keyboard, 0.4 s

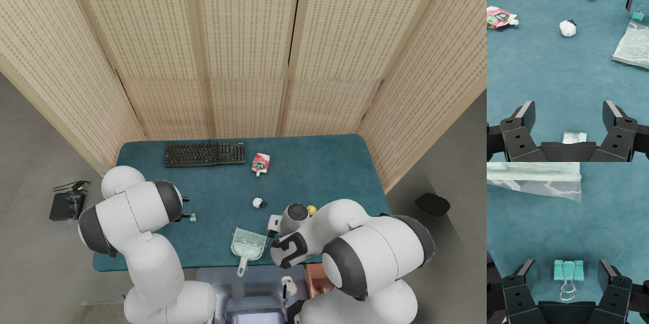R 192 1157 370, 1 100 1, 30 -1 96, 58. L -240 1084 499, 81 56 17, 20 1 -98, 65. Camera 1193, 1 82 57, 100 -1 0

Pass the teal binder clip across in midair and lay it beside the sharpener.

R> f2 L> d6 r13 q2 j1
